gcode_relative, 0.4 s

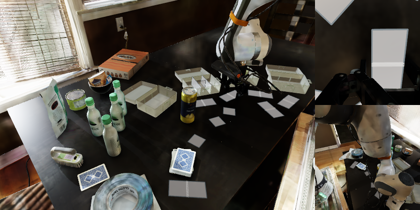R 387 -330 10, -2 -1 -100, 92 -40 -1, 64. Camera 195 495 546, 49 -63 -60, -80 -60 -3

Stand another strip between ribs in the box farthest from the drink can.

G91 G1 X0.0 Y0.0 Z0.0 A0.0 B0.0 C0.0 S63.8
